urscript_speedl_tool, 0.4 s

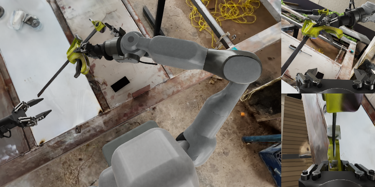R -278 757 413, -85 49 19, 51 86 3, 28. L -383 756 176, 76 32 57, 65 -40 -65, 88. Camera 1103, 0 96 28, 100 0 0

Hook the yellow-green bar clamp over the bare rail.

speedl(in_tool([0.548, 0.218, -0.126, 0.11, 0.94, 0.80]), a=5) # right
rq_move(255) # right
speedl(in_tool([0.000, 0.000, 0.000, 0.00, 0.00, 0.00]), a=5) # left
rq_move(0) # left
